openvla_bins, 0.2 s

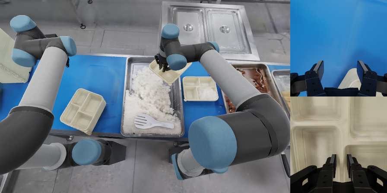R 108 -174 882, -1 38 93, 72 64 -26, 17. L -483 -179 825, -1 37 93, 99 -11 5, 53. Camera 944, 1 -37 -93

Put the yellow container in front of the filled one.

174 159 120 129 139 154 0 128 128 128 128 128 128 158
